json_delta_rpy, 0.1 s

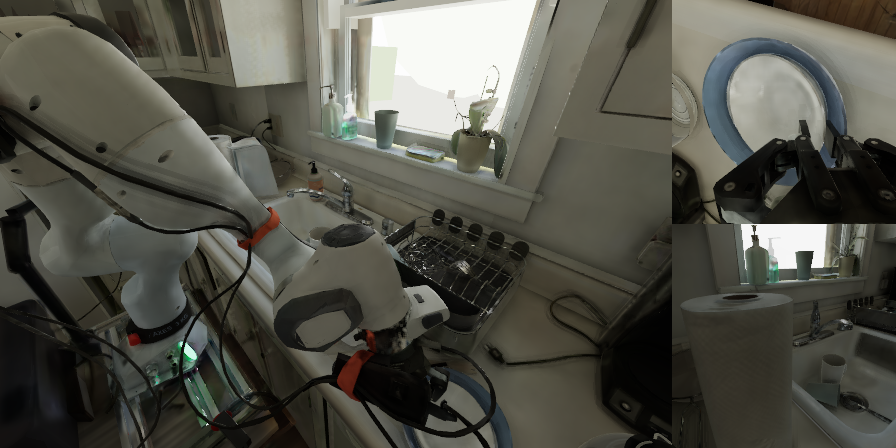R 267 -530 66, 17 -37 -91, -21 89 -40, 17. Camera 6 -600 576, 58 61 -54, 72 -69 -1

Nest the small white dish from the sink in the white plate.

{}
